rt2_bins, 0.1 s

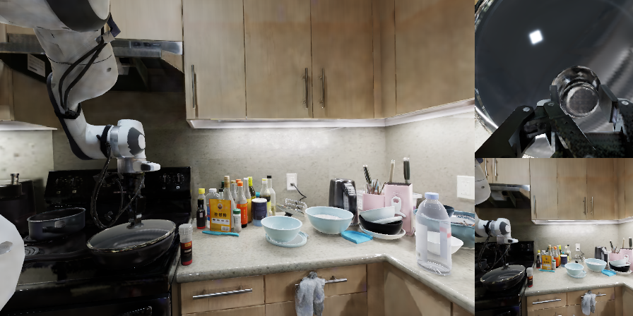R 482 296 178, -1 -1 -100, 33 94 -2, 46. Camera 2 -290 396, 93 37 -1, 37 -93 -3

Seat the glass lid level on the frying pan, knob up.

0 128 128 125 128 128 127 238
